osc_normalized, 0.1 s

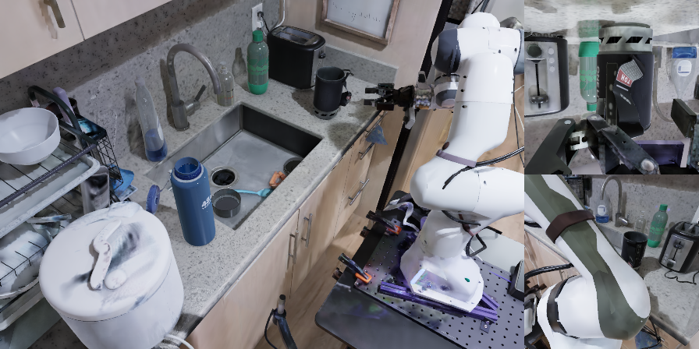R 421 -465 259, 93 35 -14, -35 94 1, 72. Camera 49 772 1095, 39 -58 -71, -83 -56 0

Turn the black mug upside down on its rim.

[0.000, 0.000, 0.000, 0.005, 0.000, -0.007, -0.62]
